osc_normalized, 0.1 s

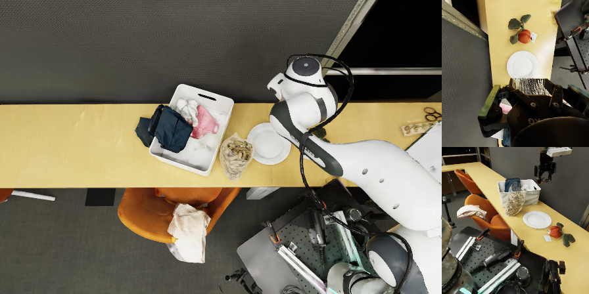R 667 -103 313, -3 -9 -100, -86 51 -2, 82. Camera 455 310 1182, 26 -15 -95, -51 -86 -1

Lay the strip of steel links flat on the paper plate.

[-0.002, 0.001, 0.001, 0.000, 0.000, 0.000, 0.06]
